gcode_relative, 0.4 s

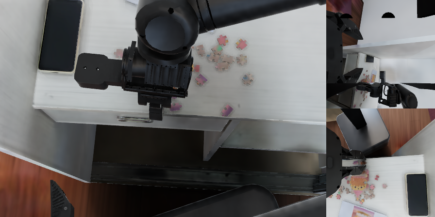R 353 -21 13, 0 0 -100, 91 -41 0, 21. L 267 234 157, 95 -15 -26, -16 -99 -2, 108. Camera 149 33 797, 24 -7 -97, -30 -95 0

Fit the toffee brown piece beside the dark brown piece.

T1 G91 G1 X0.1 Y0.2 Z-1.5 A0.0 B-0.1 C-0.5 S10.3
